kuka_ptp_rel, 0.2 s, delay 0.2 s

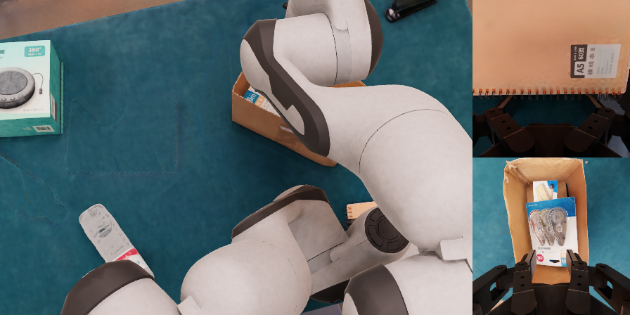R joints 4 7 -4 -120 3 128 88, 567 -242 219, 0 3 -100, -71 70 2, 39. L joints -50 33 -14 -118 15 150 -23, 247 -280 11, -1 0 -100, -99 12 1, 85. Camera 118 -33 1252, 29 -6 -95, -21 -98 0

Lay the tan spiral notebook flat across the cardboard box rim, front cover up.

R: PTP_REL {A1 -2.26, A2 -6.34, A3 -3.45, A4 -8.37, A5 9.91, A6 1.29, A7 -6.48}
R: GRIP(44.8)
L: PTP_REL {A1 2.31, A2 -6.04, A3 -1.25, A4 -3.74, A5 -2.53, A6 -2.01, A7 2.86}
L: GRIP(85.0)
